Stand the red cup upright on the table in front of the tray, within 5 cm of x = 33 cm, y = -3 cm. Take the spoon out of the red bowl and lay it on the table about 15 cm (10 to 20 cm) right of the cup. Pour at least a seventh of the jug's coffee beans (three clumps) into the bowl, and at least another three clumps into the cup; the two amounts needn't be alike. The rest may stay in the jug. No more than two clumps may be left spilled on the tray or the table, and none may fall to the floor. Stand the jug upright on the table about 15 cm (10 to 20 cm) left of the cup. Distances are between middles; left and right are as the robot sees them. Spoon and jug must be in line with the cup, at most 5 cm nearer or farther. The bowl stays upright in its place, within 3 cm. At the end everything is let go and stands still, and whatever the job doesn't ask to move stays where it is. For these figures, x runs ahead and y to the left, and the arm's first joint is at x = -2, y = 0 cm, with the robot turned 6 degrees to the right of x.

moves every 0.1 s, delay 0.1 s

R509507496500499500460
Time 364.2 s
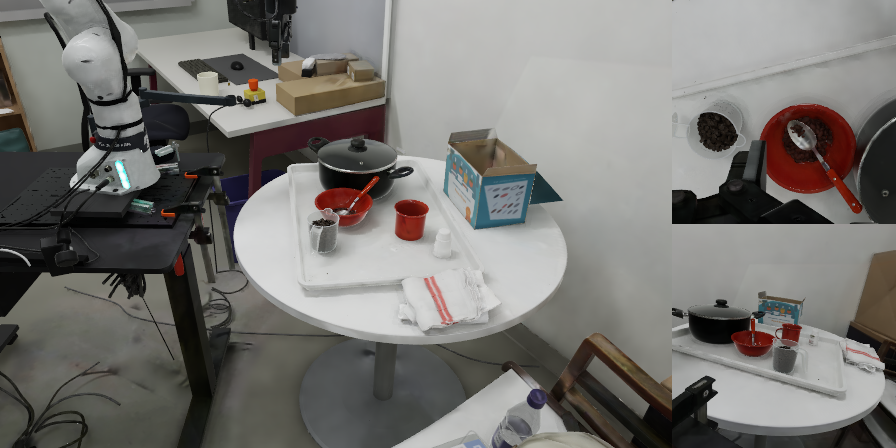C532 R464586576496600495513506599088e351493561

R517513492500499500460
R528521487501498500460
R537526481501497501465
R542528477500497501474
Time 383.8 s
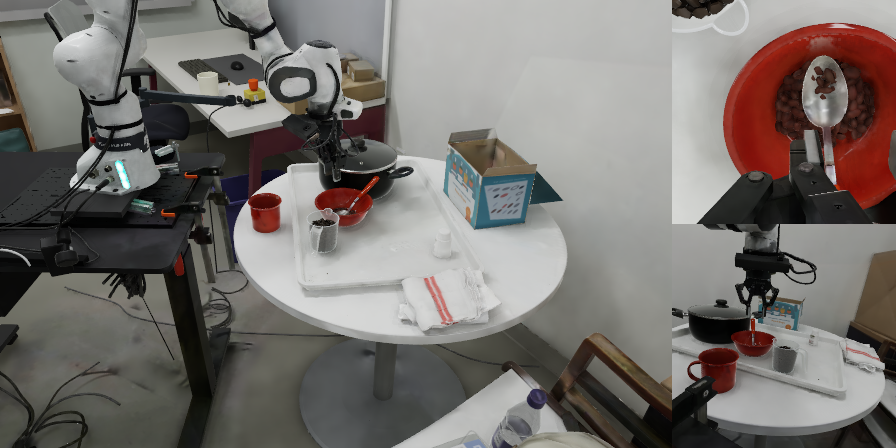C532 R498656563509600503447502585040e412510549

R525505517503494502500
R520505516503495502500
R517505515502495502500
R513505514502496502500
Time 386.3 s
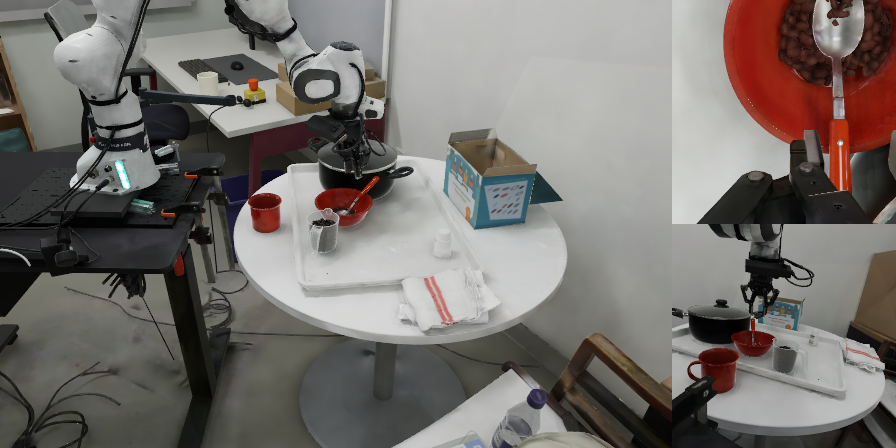C532 R511657569509599507440499580040e420516549

hold
hold
R499507501502500497483
R498515501504500494483
R497530502508500489487
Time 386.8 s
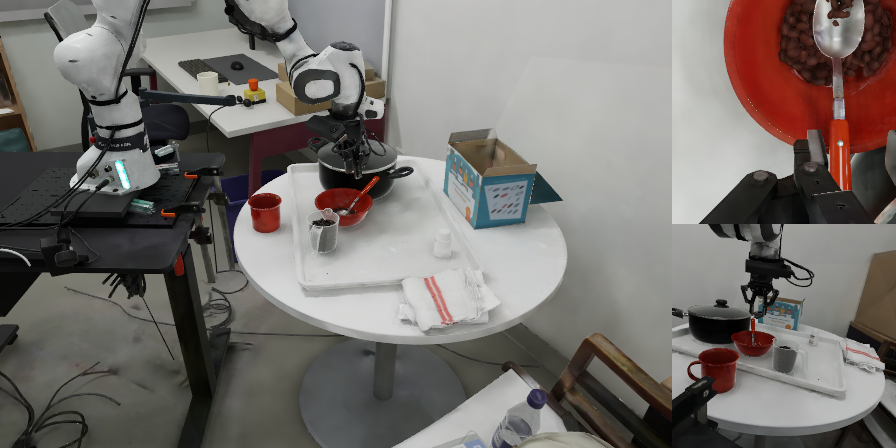C532 R511658570509599507440500580032e420517549

R494542501511500486500
R494548502512500486500
R495546504511500487500
R499538507510500489500
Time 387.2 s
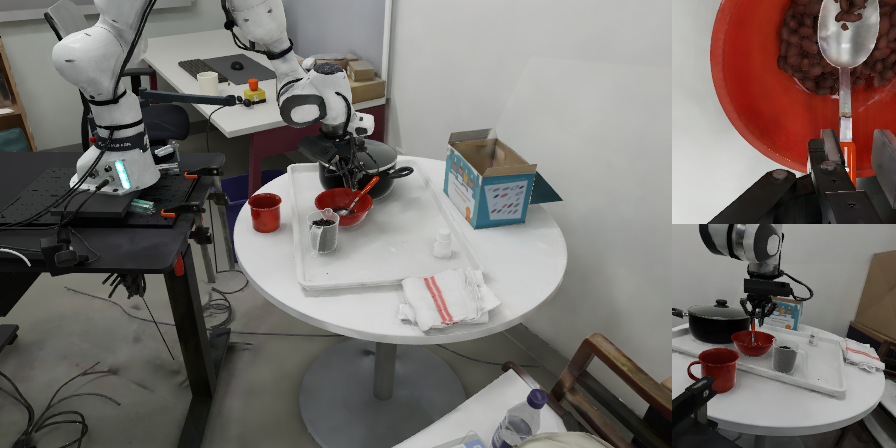C532 R509669569520597515439500579023e424522544

R504528510508500491500
R507520511506500493500
R510514511504500494500
R511509510503500495500
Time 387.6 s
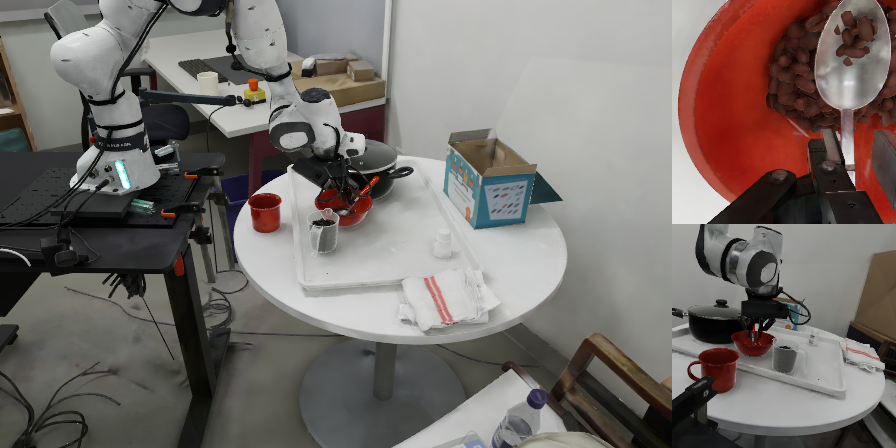C532 R508679569525595520439499580023e429531539

R511507509503500496500
R511507509502499497500
R511507509502499497500
R510507510502499497500
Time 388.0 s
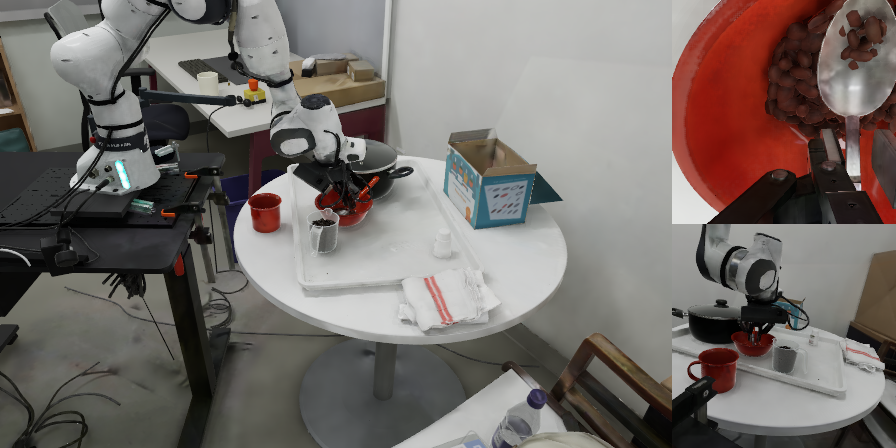C532 R509682570526594521440499580023e431534539

R509507510502499497500
R508505509501500497500
R508502507501500497500
R507500506501500497500
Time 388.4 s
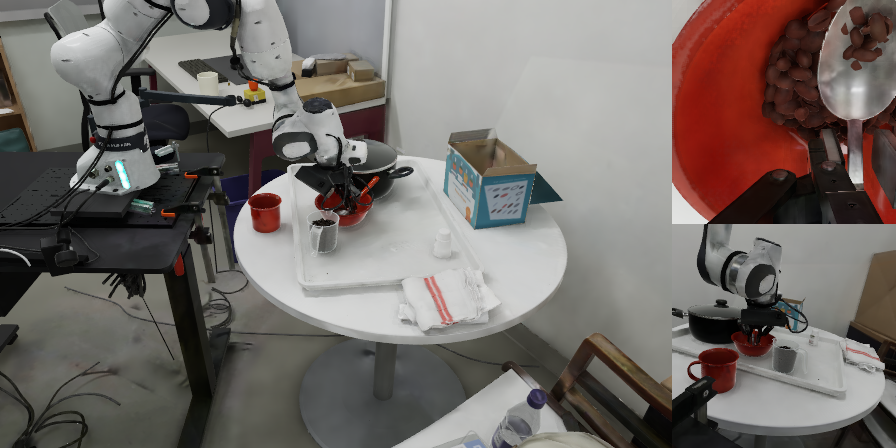C532 R510685571526594522439498579023e432536539

R507499504501500497500
R506499503501500497500
R505499504501500497500
R504499504
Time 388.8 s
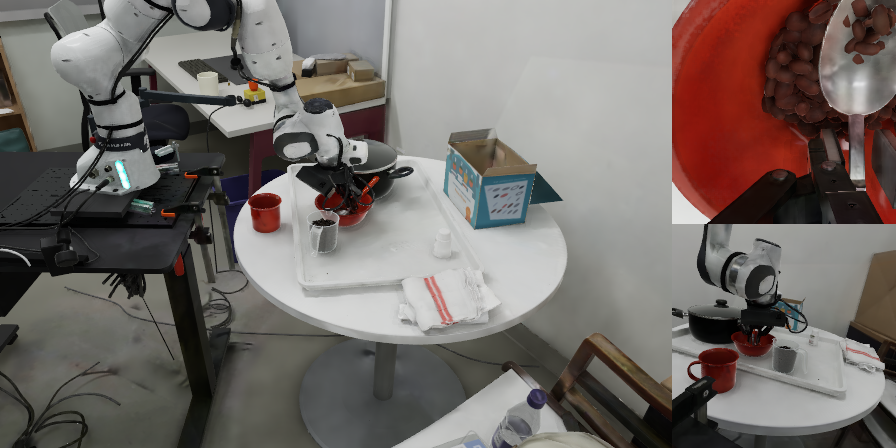C532 R511685572527594522439499579023e433537539

R502500503
R502500503
R501499502
hold
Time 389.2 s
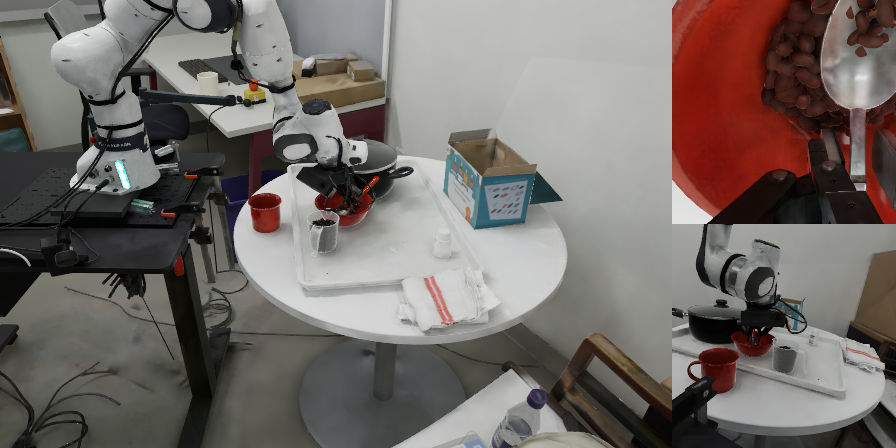C532 R511685572529593523438500579023e433538539

hold
hold
hold
hold
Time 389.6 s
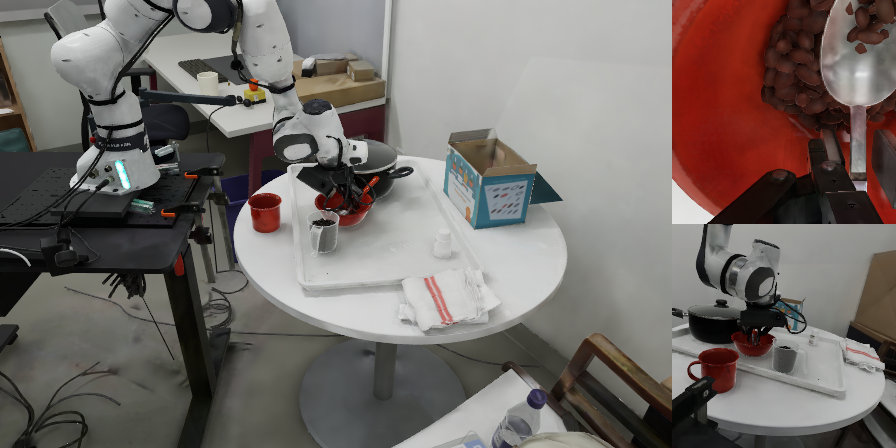C532 R512685573529593523439500579023e433538539

R499499500500500500477
R499499499500500500477
R499499499500500500480
R499499499500500500488
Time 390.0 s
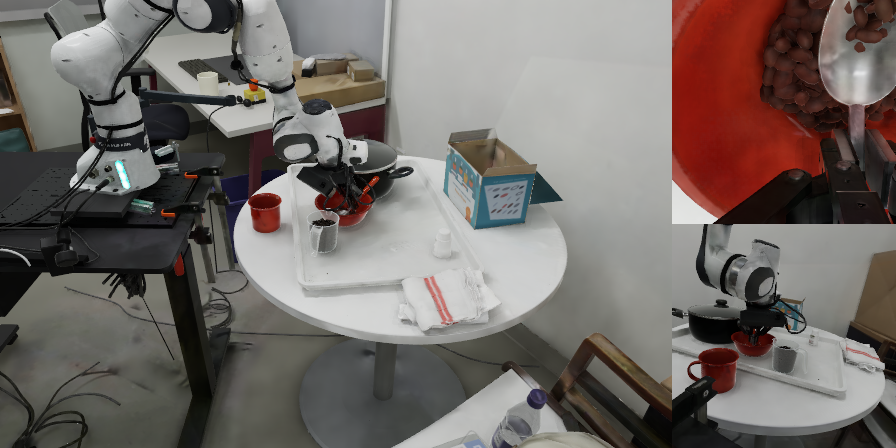C532 R512685573529593523439500579012e433538539

R499499499500500500489
R499499499500500500489
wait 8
R499494498500504500490
R499488496500508500490
R497472492498514503490
R495458487496519506490
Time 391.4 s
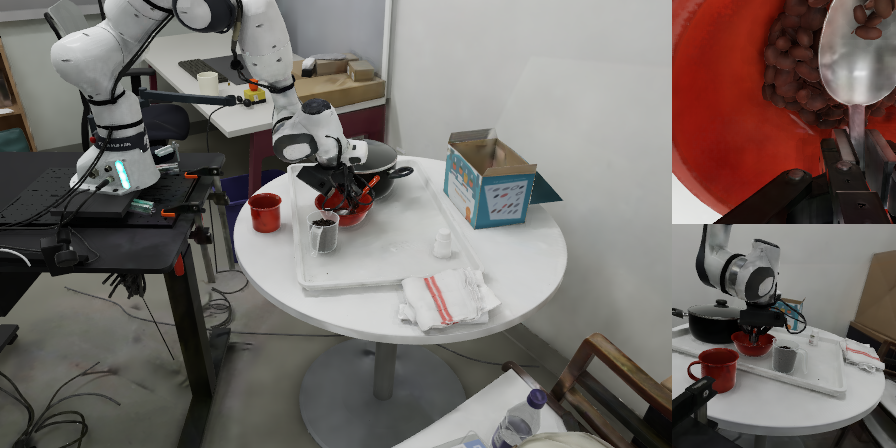C532 R512684572530593523442499581012e433536540

R491445484494523510490
R486437484493524514490
R477441481494525516490
R470448478495526515490
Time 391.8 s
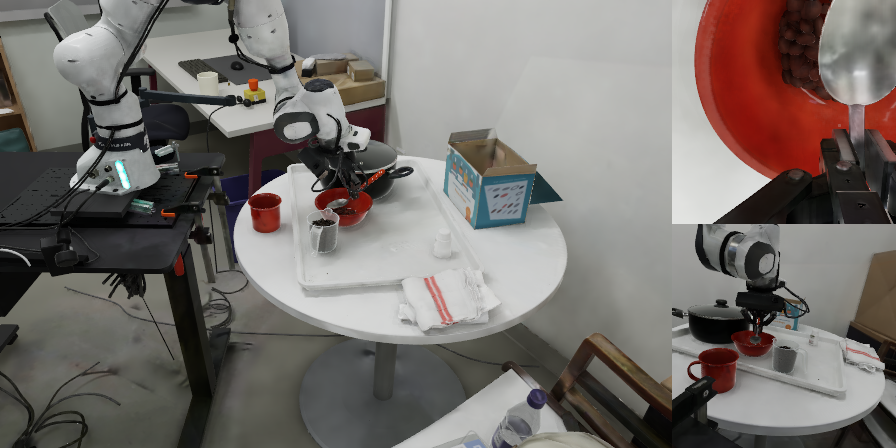C532 R512672568526596514460498591012e427526547

R461465473498527514490
R455480469500527513490
R463490477501520510490
R463495478501520509490
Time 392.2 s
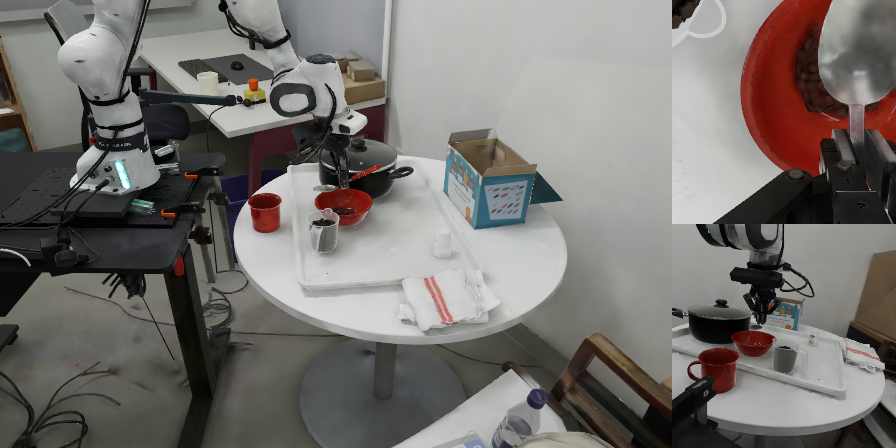C532 R503662560517598506483497599012e418514553

R463496479502521509490
R470496485502518507490
R468494482502519507490
R465493480503521508490
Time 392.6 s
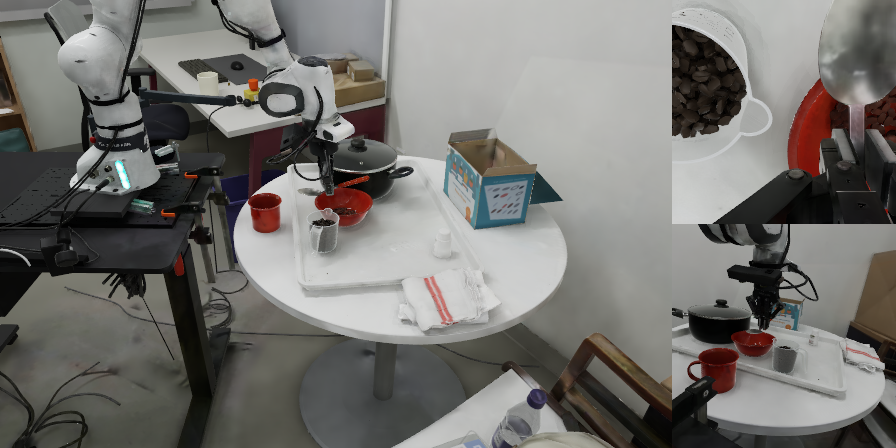C532 R494663553511599504502495600012e415511552

R471493484502518507490
R469492482503519507490
R466492480503522508490
R471493484503518507490
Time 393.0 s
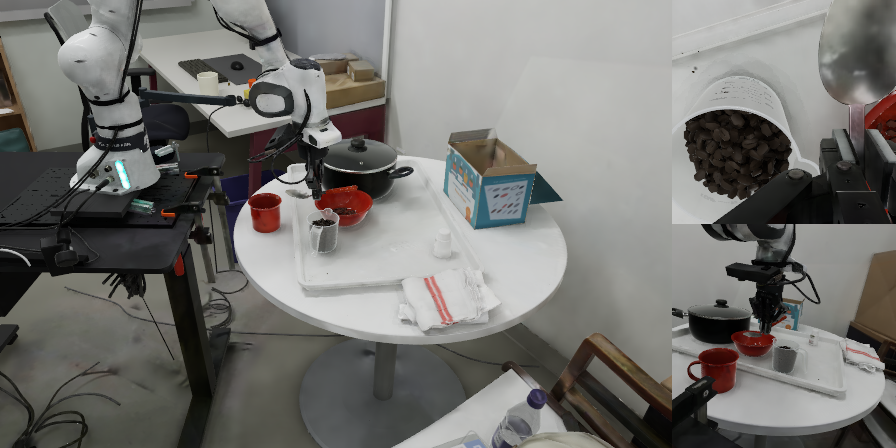C532 R485663547506600504520495598012e412509552

R469493481503519507490
R466493479504521507490
R472493484503518506490
R470492482504520507490
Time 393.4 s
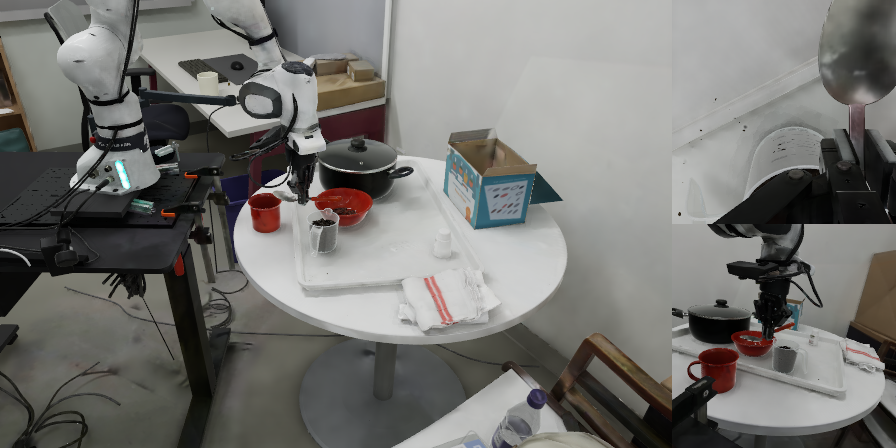C532 R476664540500600505537495593012e410507550

R468492481504522508490
R474492486504518506490
R471493483504520506490
R468495481504522507490
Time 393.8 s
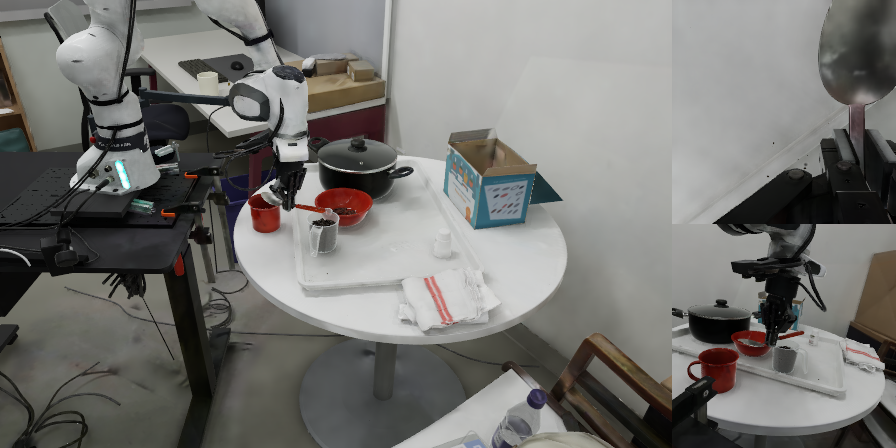C532 R468664533495600507554497584012e407506548

R474495486503518506490
R474501485504520506490
R473506485504523506490
R476519487505524506490
